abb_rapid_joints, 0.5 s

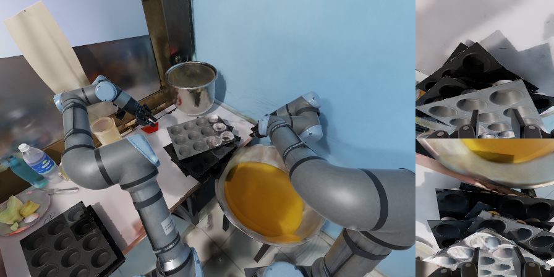R joints -97 -103 -100 -54 128 110, 603 -265 253, 25 59 -76, -92 39 0, 40. L joints -67 -131 -47 -115 57 -52, 731 235 252, -9 -64 -77, 99 -13 -1, 40. Camera -61 -4 952, 68 -4 -73, -8 -100 -3
T_ROB_R: MoveAbsJ [-97.3,-103.2,-99.6,-54.1,128.4,110.1], vmax, fine, tool0;
T_ROB_R: g_MoveTo 40.2;
T_ROB_L: MoveAbsJ [-66.6,-131.5,-47.4,-114.8,56.7,-52.2], vmax, fine, tool0;
T_ROB_L: g_MoveTo 39.8;

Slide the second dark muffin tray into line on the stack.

T_ROB_R: MoveAbsJ [-94.4,-105.1,-104.2,-42.6,126.6,118.5], vmax, fine, tool0;
T_ROB_R: g_MoveTo 40.3;
T_ROB_L: MoveAbsJ [-68.3,-135.7,-44.6,-114.4,57.3,-50.5], vmax, fine, tool0;
T_ROB_L: g_MoveTo 40.2;
